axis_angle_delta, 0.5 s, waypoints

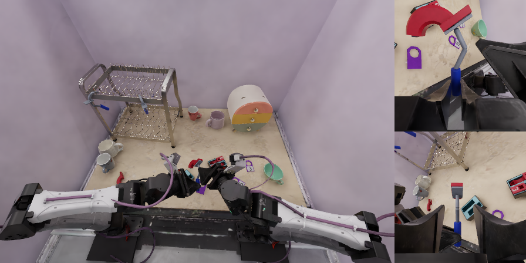R 178 -67 233, 88 42 -22, 21 -77 -60, 49. L 133 -26 186, 59 -68 -43, -22 -65 73, 15. Camera -91 -47 801, 63 4 -78, 4 -100 -1

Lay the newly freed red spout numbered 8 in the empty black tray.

right position: 1.9 1.0 1.3; rotation: 0.68 -0.73 0.01 1.8; gripper: 4.9
left position: 0.0 0.0 -0.2; rotation: 0.94 0.32 0.14 0.3; gripper: 0.0
